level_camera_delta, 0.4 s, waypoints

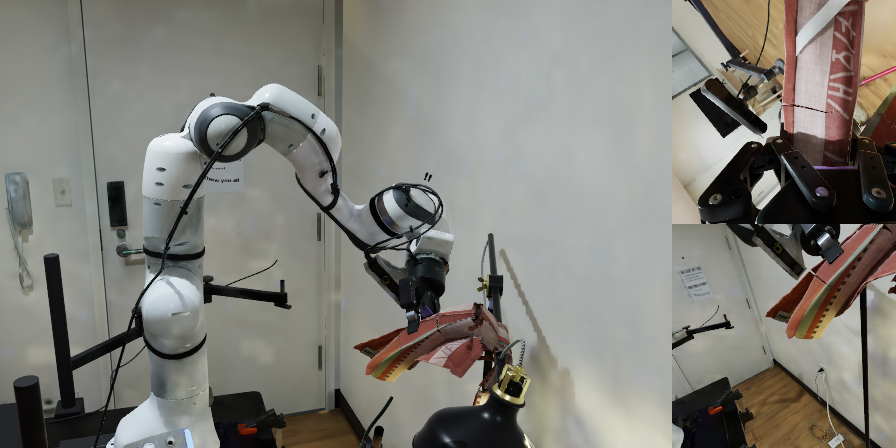R 154 511 1089, -14 50 -85, 60 73 33, 55. Camera 850, 0 26 96, 100 0 0

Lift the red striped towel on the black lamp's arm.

R523447509509495544460
